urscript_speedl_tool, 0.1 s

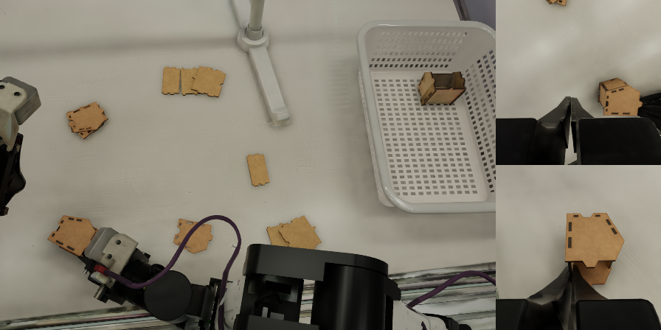R -187 691 116, -90 11 43, 43 1 90, 2. L -261 586 201, 23 82 53, 92 0 -39, 0. Camera 719, 8 93 37, 100 -9 0

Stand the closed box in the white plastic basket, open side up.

speedl(in_tool([0.036, 0.023, -0.042, -0.04, -0.19, 0.06]), a=5) # right
rq_move(255) # right
speedl(in_tool([0.000, 0.000, 0.000, 0.00, 0.00, 0.00]), a=5) # left
rq_move(255) # left
